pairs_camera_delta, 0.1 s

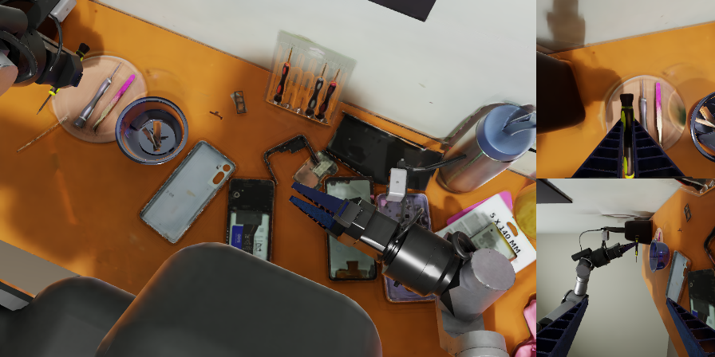R 43 22 980, -83 -54 11, 0 21 98, 102. L -313 -187 1071, 22 -16 96, 85 51 -12, 12. Camera 1105, 0 -21 -98

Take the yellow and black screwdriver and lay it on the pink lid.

R: position x=+0 y=+0 z=+0 grip=+1 | L: position x=+2 y=-2 z=+11 rotation rx=+0.2 ry=-0.2 rz=+0.1 grip=-12
